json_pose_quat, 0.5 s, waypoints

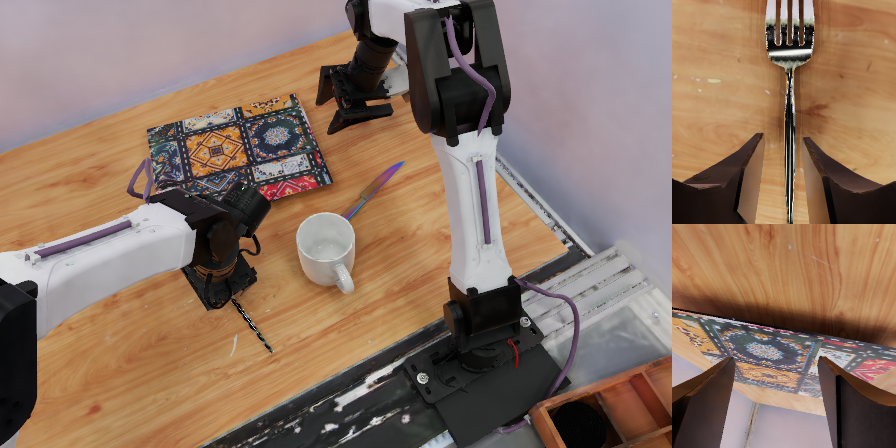R 478 -321 71, 24 20 -95, -97 15 -22, 64. L 251 -23 25, 40 10 -91, 18 -98 -3, 29. Camera -147 -38 721, 51 -23 -83, -46 -89 -4
{"right": {"position": [0.478, -0.321, 0.071], "rotation": [0.160, -0.653, 0.741, -0.005], "gripper": 0.064}, "left": {"position": [0.251, -0.023, 0.025], "rotation": [0.033, -0.974, -0.084, -0.206], "gripper": 0.029}}

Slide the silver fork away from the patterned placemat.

{"left": {"position": [0.252, -0.027, 0.011], "rotation": [0.025, -0.974, -0.086, -0.210], "gripper": 0.028}}
